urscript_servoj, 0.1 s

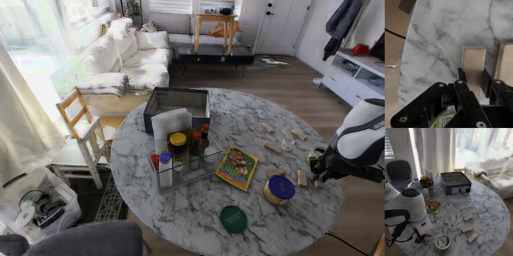R joints -28 15 -1 -147 3 163 27, 385 -225 32, -1 -1 -100, 86 51 -1, 24. Camera 370 452 604, 59 -51 -63, -62 -78 6
servoj([-0.4872, 0.2603, -0.0239, -2.5676, 0.0569, 2.8482, 0.4708])
rq_move(184)

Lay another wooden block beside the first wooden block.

servoj([-0.5066, 0.2855, 0.0003, -2.5679, 0.0911, 2.8741, 0.4495])
rq_move(254)
